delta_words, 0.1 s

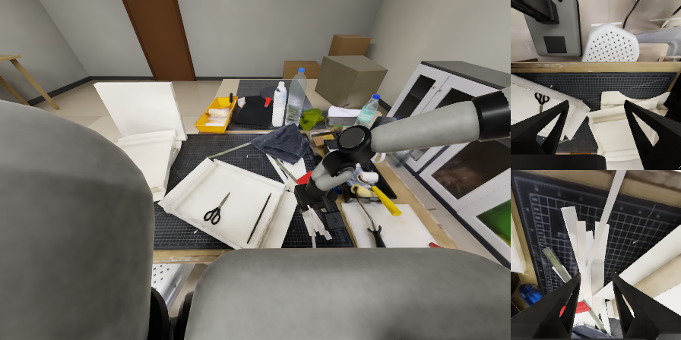R 168 449 268, 0 100 1, -98 0 -20, 49. L -347 333 160, 0 100 1, -100 0 -1, 89. Base. Camera 488, 0 71 70, 100 0 0

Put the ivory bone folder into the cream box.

R right 1 down 4 away 1 tipaway 0 close 8 L right 0 tipaway 0 B500500500
